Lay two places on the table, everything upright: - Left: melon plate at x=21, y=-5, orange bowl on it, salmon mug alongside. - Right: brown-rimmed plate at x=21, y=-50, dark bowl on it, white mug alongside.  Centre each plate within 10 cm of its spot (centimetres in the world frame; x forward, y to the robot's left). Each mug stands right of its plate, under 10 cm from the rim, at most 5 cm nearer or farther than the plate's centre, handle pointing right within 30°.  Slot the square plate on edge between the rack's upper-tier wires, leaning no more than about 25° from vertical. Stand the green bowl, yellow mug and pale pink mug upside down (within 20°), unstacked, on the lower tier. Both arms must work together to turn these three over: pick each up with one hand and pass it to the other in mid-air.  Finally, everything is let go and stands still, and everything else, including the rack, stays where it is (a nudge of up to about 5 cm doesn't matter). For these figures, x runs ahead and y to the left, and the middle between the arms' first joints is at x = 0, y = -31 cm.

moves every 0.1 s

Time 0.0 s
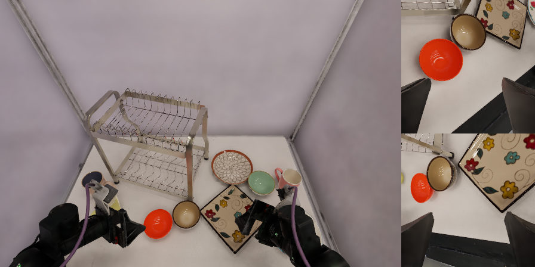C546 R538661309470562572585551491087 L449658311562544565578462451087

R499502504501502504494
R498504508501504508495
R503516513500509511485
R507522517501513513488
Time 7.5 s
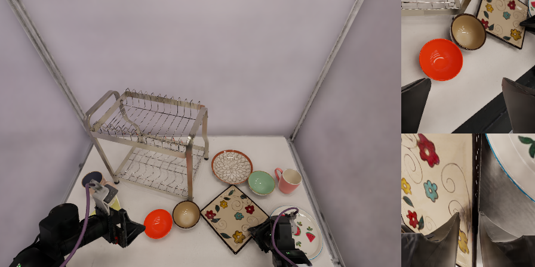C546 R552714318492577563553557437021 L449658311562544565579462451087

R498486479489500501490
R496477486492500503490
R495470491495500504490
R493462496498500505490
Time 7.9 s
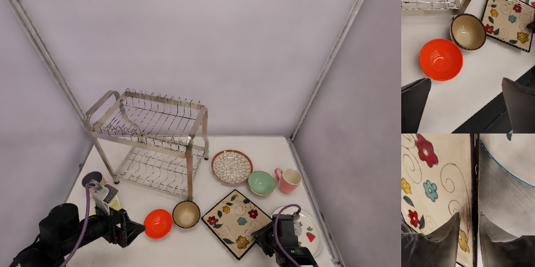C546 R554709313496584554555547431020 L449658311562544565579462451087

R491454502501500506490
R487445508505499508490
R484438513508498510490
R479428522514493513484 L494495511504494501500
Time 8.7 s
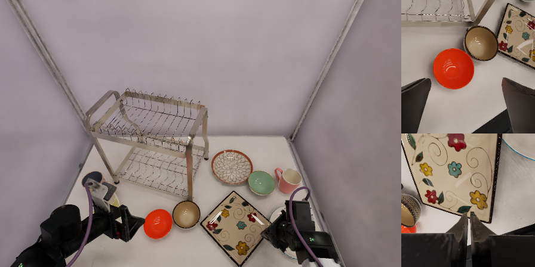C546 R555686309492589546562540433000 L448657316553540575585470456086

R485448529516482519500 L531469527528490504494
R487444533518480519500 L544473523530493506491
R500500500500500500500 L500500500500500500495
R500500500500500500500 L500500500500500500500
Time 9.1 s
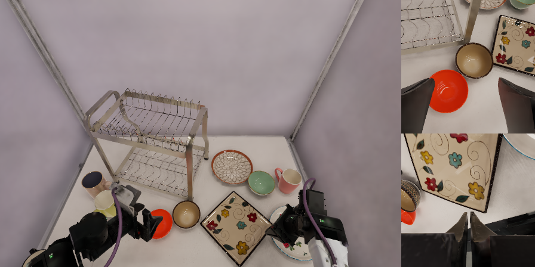C546 R558684307485592535568536436000 L459656319552534578585484451077

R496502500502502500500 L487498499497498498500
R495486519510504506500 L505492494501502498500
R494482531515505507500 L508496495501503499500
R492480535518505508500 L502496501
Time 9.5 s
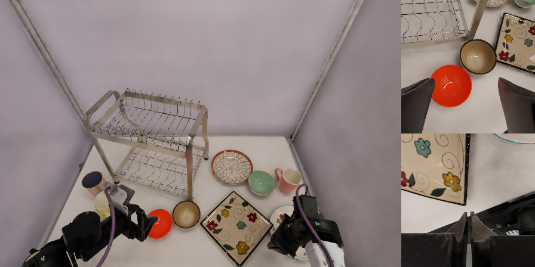C546 R559688300489596525571525434000 L458656317553535578585483450077

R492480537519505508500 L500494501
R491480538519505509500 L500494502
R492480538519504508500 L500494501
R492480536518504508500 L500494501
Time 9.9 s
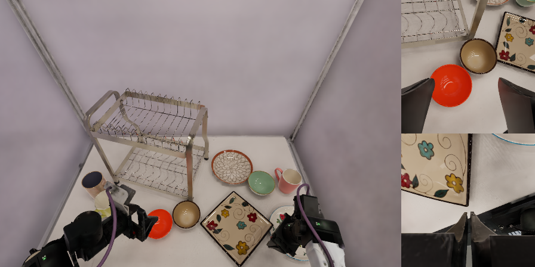C546 R558687302488595527568528433000 L458656318553535577585483450077

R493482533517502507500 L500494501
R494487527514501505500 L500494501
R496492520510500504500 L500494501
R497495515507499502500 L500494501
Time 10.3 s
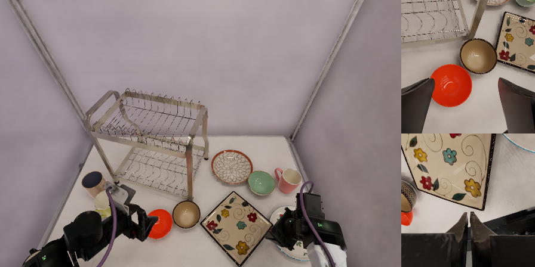C546 R557683307484591537565538434000 L458656318553535577585483450077

R499497509505499500500 L500494501
R501499505 L501495501
R501501502 L501495501
L500496501
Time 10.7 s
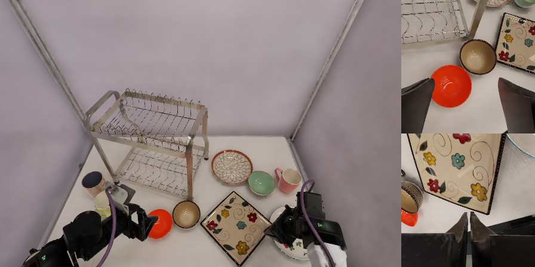C546 R557682310483590541565541436000 L458656318553534578585482450077

R500502498 L500497500
R501502497 L500498500
R501502497
R501502497
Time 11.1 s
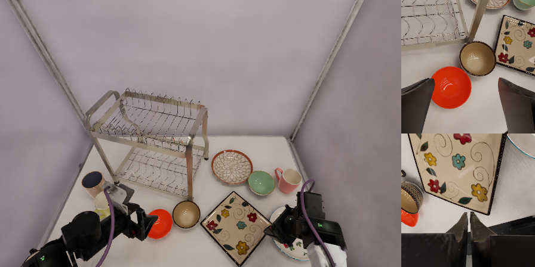C546 R557682310483589542565542436000 L458655318553533578585482450077

R501502497
R501502497
R506504501500500492514
R511506505501501485505
R507507508502496479506
R502507511504493476500
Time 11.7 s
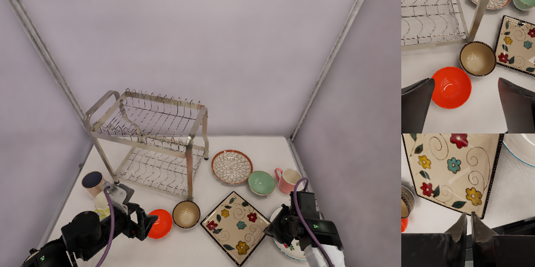C546 R557683310490590542571536439002 L458655318553533578585482450077

R492508511505487475506
R485509511506483475505
R480511510505480474505
R479513510505479473500
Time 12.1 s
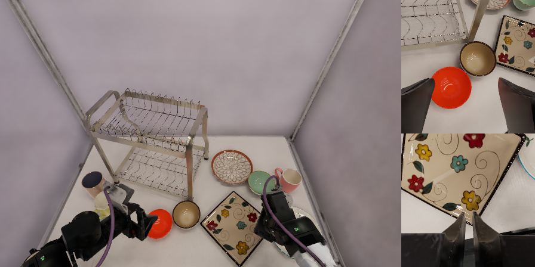C546 R548684311500588547591519464006 L458655318553533578585482450077

R479515510505479472505
R480514511506479472500
R480512511506478472506
R481512512507477471500
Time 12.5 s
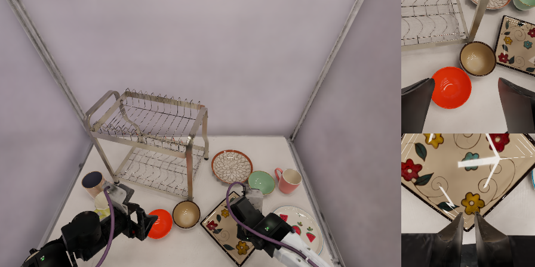C546 R539688312506587549599500488011 L458655318553533578585482450077

R480510512507476470505
R478506514509475471500
R476503515509475471505
R474500517510474472500
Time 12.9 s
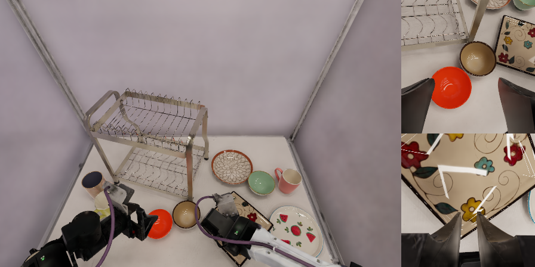C546 R529694312515582555593470519017 L458655318553533578585482450077

R472499518511474472505
R472500517511474472500
R473501514510474473505
R473502513509475474500
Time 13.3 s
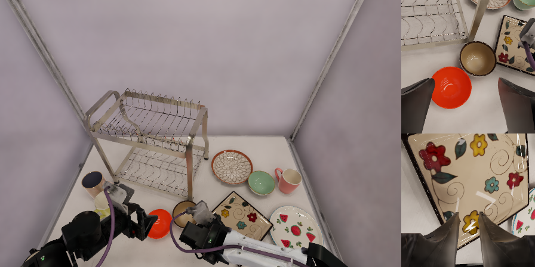C546 R520697313518575564574447542022 L458655318553533578585482450077

R477501511508479477500
R480500509507482479500
R487498508506487484500
R492497507505490488500
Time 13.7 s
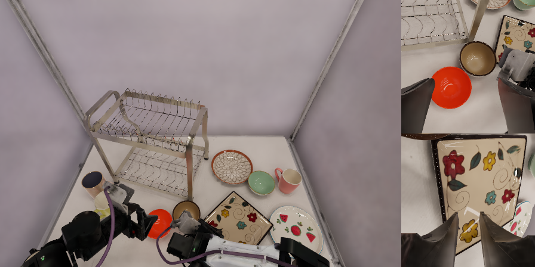C546 R514700314518571568556436552023 L458655318553533578585482450077

R496495507505494492500
R498494507505497494500
R499494506505498495500
R499494506505499496500
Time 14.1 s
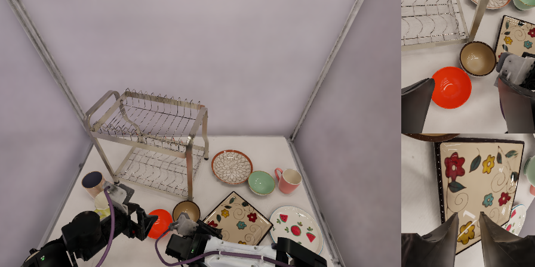C546 R513700314518570569551433554023 L458655318553533578585482450077

R499494505505499497500
R499495505505500497500
R500496505504500497500
R500497504502500498500
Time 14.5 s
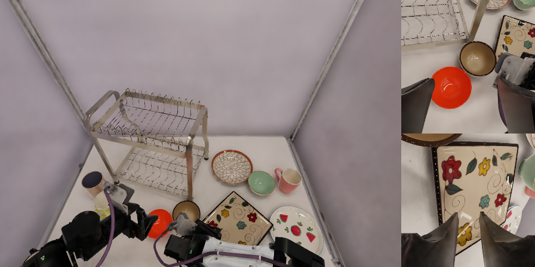C546 R513699315519567572549430552023 L458655318553533578585482450077

R501498502
R501499501
R501499500
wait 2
R503505494501502497500
R505510489503504494500
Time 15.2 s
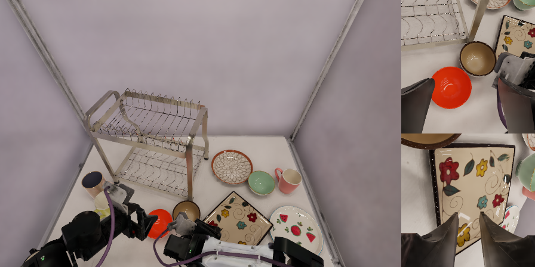C546 R513699315520566573548429551023 L458655318553533578585482450077

R509518483506506490500
R511523478507508488500
R512525481507509490500
R512523487507508493500
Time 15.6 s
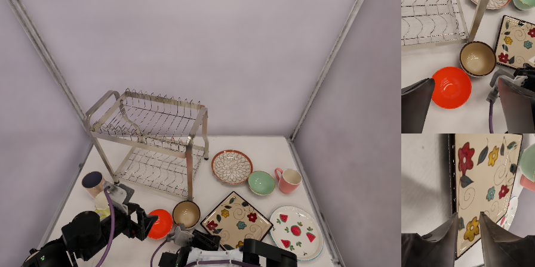C546 R514707310530559575541421546023 L458655318553533578585482450077

R510515493506507497500
R510512499504505500500
R511510502503503500500
R512512503
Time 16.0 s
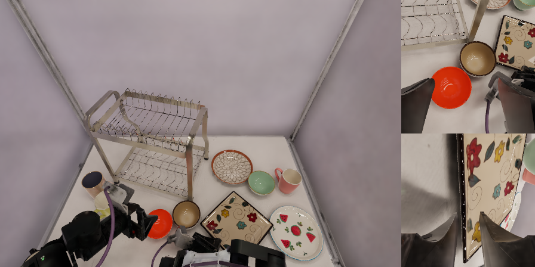C546 R514710309533557576542420542023 L458655318553533578585482450077

R513513502
R516513503
R517511504
R517510505
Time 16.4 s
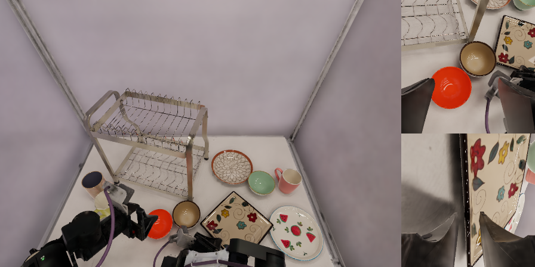C546 R515713310532556576543420541023 L458655318553533578585482450077

R517510505
R515509504
R514507502
R512505501
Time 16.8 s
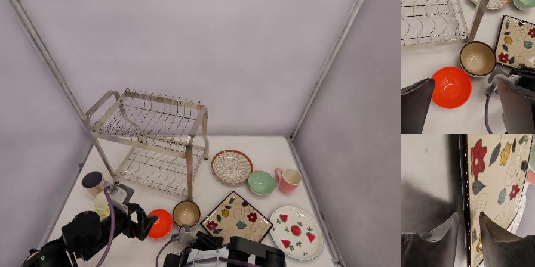C546 R517714312532556576543420541023 L458655318553533578585482450077

R511504500
R512504499
R513504499
R511504498499501498491
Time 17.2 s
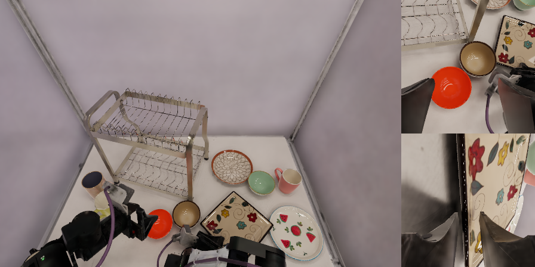C546 R518714312533554577541418540023 L458655318553533578585482450077

R507504498498501499491
R503503498498501501493
R500502498
R500501498
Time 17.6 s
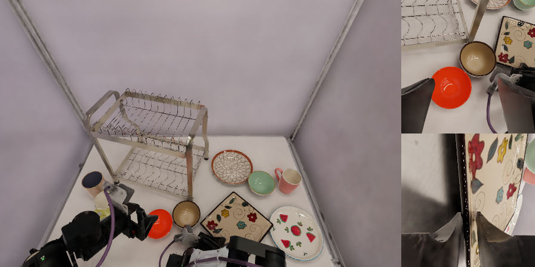C546 R520715312534554577540418540015 L458655318553533578585482450077

R500501498
R500501498498501501485
R500501498498501501485
R500502498499501501486
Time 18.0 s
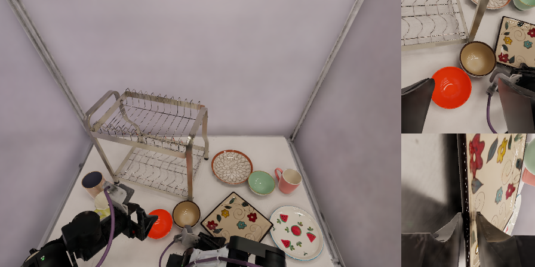C546 R520715312534554577539417540015 L458655318553533578585482450077

R500502498
R500502498499502502490
R500502498
R500502498
R500501498
R499501499
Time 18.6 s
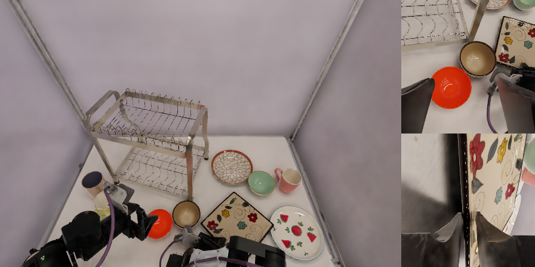C546 R520715312535554577539417541015 L458655318553533578585482450077

R498501499
R497501500
R497501500500501503490
R496501501501500503490
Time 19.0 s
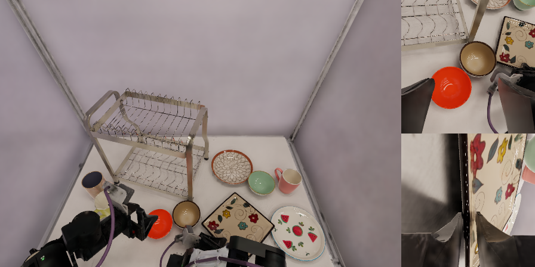C546 R521715312535554576539417541014 L458655318553533578585482450077

R496501501501500503490
R497501500
R497501500
R497501500
R497501501
R507485498499500496490 L501495502502500499468
R516470494497500490490 L502490505504500498468
R516457495497500490490 L504485505510502498477
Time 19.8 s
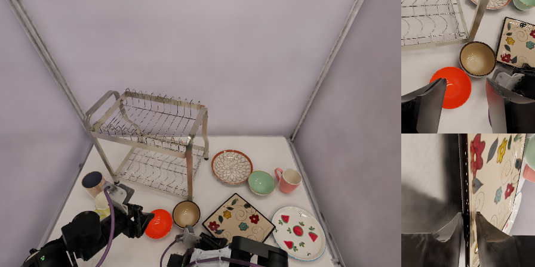C546 R521714311536555575539418542014 L458655318553533578585482450047

R513447497498500490490 L508480505516504499500
R504444502500497492488 L512479501523508501500
R498445505501495495491 L514483497527512505500
R502444500499488492492 L516493491530516509500
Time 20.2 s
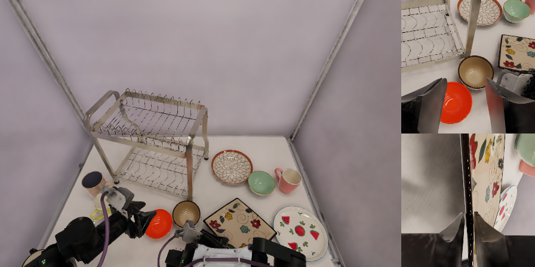C546 R521702309535561571545422544009 L461649318559519578580492441046

R509439497499482487492 L517498488533518512500
R522431487497471481492 L519501485535520514500
R536422480497462472493 L521502483537521515500
R539417477500453470493 L522501481538522515500
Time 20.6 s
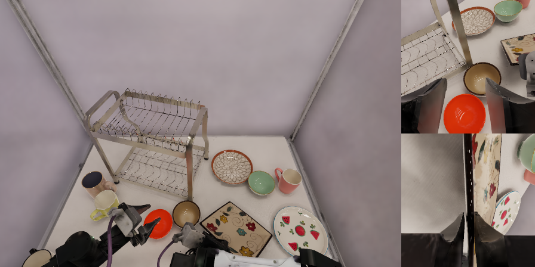C546 R520689301514570570547433557008 L466652313571506570568521429046

R541419478504449470493 L522502480538523515500
R526427483507447475493 L521502479538524515500
R510433487508445481493 L521502478539524515500
R495436494510446487493 L521504478539524515500
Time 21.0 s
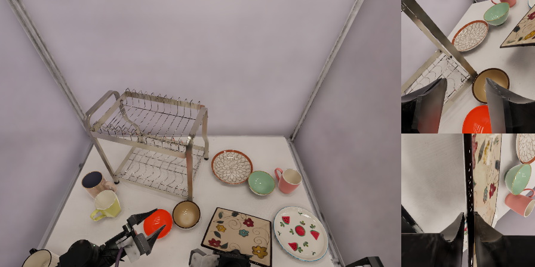C546 R524675291487574566520437575008 L470653309582500557550549428046

R484435499512448493493 L521507477539524515500
R482440506514452494493 L519511479536522515500
R480447511516457495493 L517514482534521515500
R480455516517462495493 L514516486528517514500
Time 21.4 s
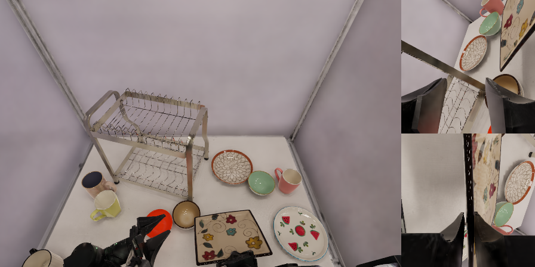C546 R521663286457576548487442580008 L476656304593498536525578442046

R481460521518467497493 L511518491524513514500
R483462524519472498493 L506516495517509511500
R484462526519475499493 L503514498513506508500
R486461527520481500493 L501512500508504505500
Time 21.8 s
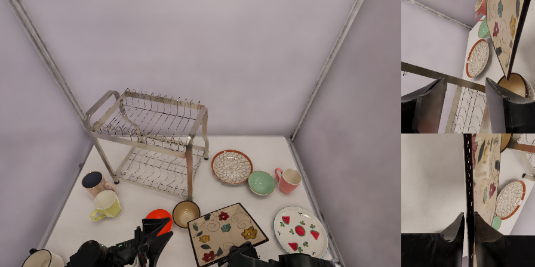C546 R521661288452578539471443577008 L478658302596502529513587453046

R488460529521486501493 L500511500505502504500
R487461526521490502493 L500510500503502502500
R486462523520491503493 L500509500502501502500
R486463521520493504493 L500510499
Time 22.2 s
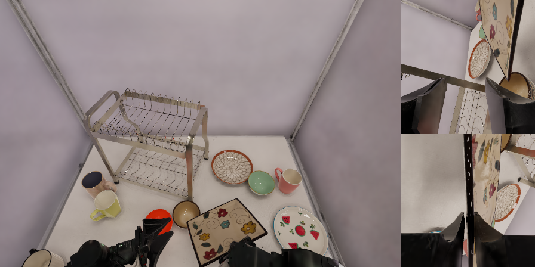C546 R521660291451579537464443574008 L479658302596502528511589456046

R486464520519494505493 L499509500
R486464521519495505493 L499509500
R486464521519495505493 L499505500
R487466520518496505493
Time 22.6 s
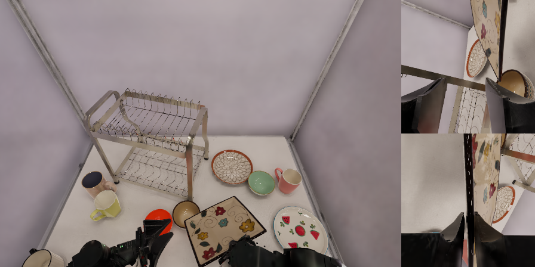C546 R520657291448577537463440571008 L478661302596504527509590456046

R490473519517497503493
R494482517514499501493
R498489513511499498493
R500494510508500498493
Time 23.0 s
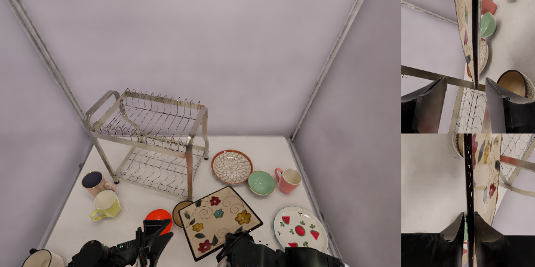C546 R517653294445571543464433565008 L478661302596504527509590457046

R501496506505500498493
R501497503
hold
hold
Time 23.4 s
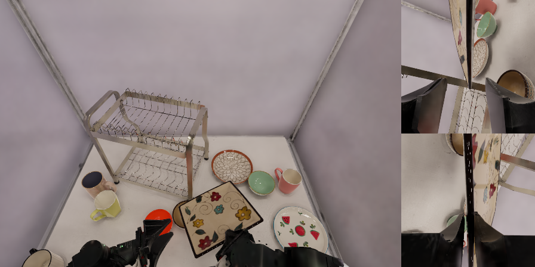C546 R517651296446570547463430561008 L478661302596504527509590457046

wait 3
R501502499
R501502499
R501502499
R500502498 L509502503500499498500
R501502498 L518504505501499497500
R501502499 L527505508501499496500
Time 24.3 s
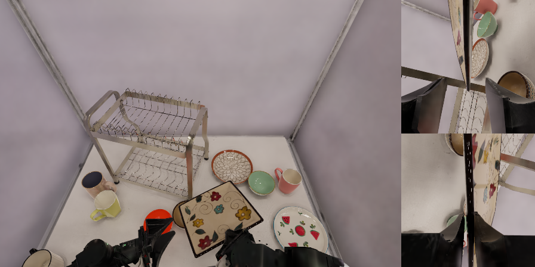C546 R517651296446570547463430561008 L481663304596505527508589456046

R501502499 L531502508502498495500
R501502499 L531490508503498493500
R500502498 L529479508504498491500
L530473508505498491500
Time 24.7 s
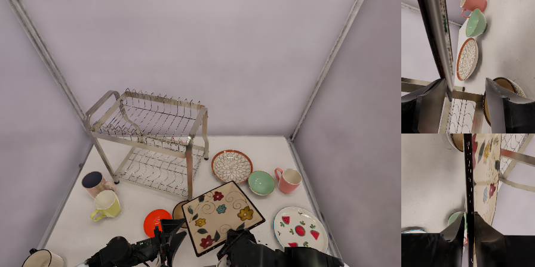C546 R519652297449571549463431562008 L489671307595509528505589454046

R496500498 L532469508505499491500
R492499497499497504493 L526467505505500491500
R488498496498495505493 L525465502505502490495
R486498495498494506492 L525464499505503490495
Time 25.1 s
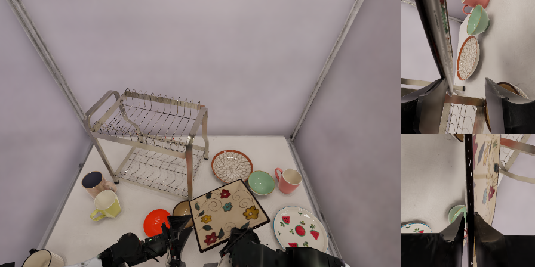C546 R522652298452571551464431562009 L494672310594510532506588454045

R486498495498494505492 L527465498505503491500
R485499495498494504492 L527466496505504491500
R487499496498495503492 L525465494505505490500
R490499497499497503492 L525464493506506490500
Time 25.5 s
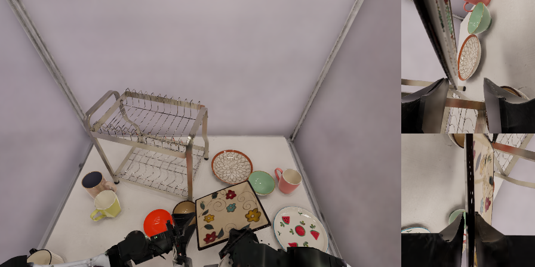C546 R520652297449571549464431562010 L497672313593510534507588454041

R491499498500497502492 L525464492506506490500
R492499499 L526463491506507490500
R493499500 L525462490506507490500
R494499500 L523462488506508490489
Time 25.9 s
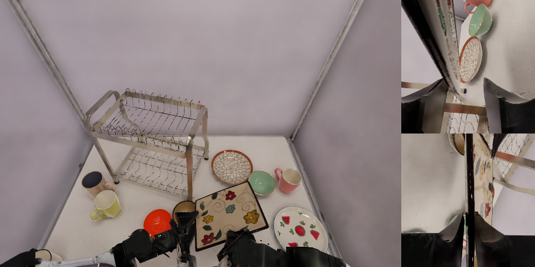C546 R516651294443570543462431562010 L501670313594508533508589455040

R499499503 L518465489505507491489
R515502510504508496492 L511476493504504494492
R522504512504510493492 L508483496503502496500
R521504511504509493492 L508483496503502496500
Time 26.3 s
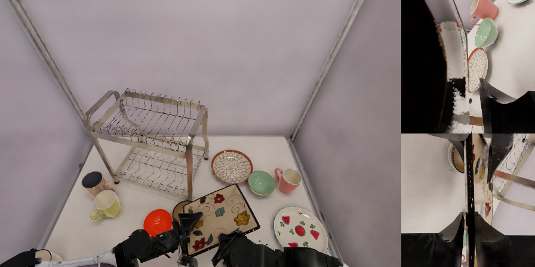C546 R512651293438568539462431561010 L503666312595504530510589456031

R521504511504509493492 L507485497502501496500
R519503511504509494492 L505490497501501497489
R516502510504508496492 L502495498501501499489
R513502508503507497492 L500497500501500499492
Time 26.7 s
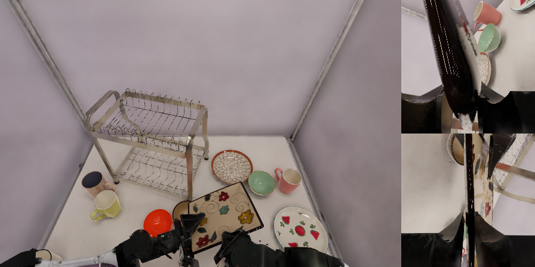C546 R515651295442569543463430561010 L505664311596502529511590457021

R510502505502505497492 L500495501
R505502503501503498492 L500496501
R502502501 L499497501
L499498501500499499479
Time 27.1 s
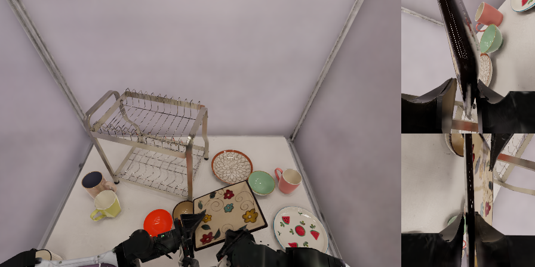C546 R517651296445569547464430561010 L505664311596501529511590458017

L499499501500500500479
R499502498 L500497500500500499487
R499503497 L499495501499499498492
R499503497 L500495500499499498492
R499503498 L500495501499499498492
R499503498 L499495501
R499503498 L499495501
R499503498 L499495501
R499502498 L499495501
R499502498 L499495501
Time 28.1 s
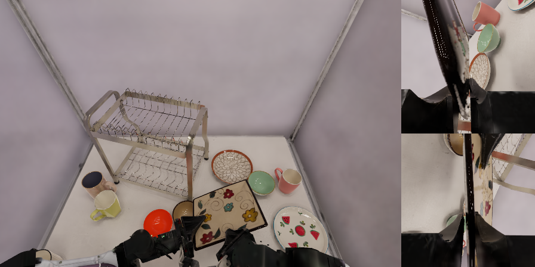C546 R518651296445569548464429561010 L505665310596503528509590458008

R499502498 L499495501
L499495501
L499494502
L500494501
L499494501
L500494501
L499494501
L500494501
L500497501500500499518
L500501500500500500518
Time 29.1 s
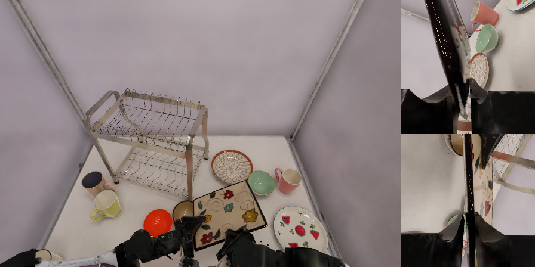C546 R518651296445569547465430562010 L505665310596503528510590456009

L500500500500500500540
L502505497502502503526
L503508496503503504518
R500497501 L503513495503504506500
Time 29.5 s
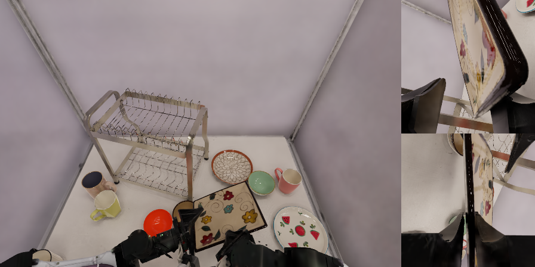C546 R518652296446570546464431562010 L504662311595499532516588455050

R500497501 L503514495503504506500
R500497501 L503513495503504506500
R499497501 L503513495503504506500
R499497501 L503513496503504506516
R499497501 L503513496502504505516
